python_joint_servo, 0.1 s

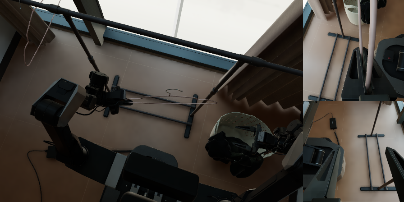R joints -17 128 -72 74 62 -135, 283 -265 940, -4 93 -36, 100 5 2, 62. L joints -3 107 -25 -24 -50 56, 276 190 901, 25 -77 -59, -95 -31 0, 5. Camera 100 31 1821, 23 8 -97, 33 -94 0
right.servo_j([-0.297, 2.234, -1.265, 1.295, 1.087, -2.348])
right.gripper.move(0.062)
left.servo_j([-0.047, 1.872, -0.433, -0.424, -0.867, 0.983])
left.gripper.move(0.005)

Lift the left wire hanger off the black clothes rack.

right.servo_j([-0.300, 2.267, -1.284, 1.317, 1.092, -2.362])
left.servo_j([-0.094, 1.909, -0.484, -0.368, -0.888, 1.029])
left.gripper.move(0.000)
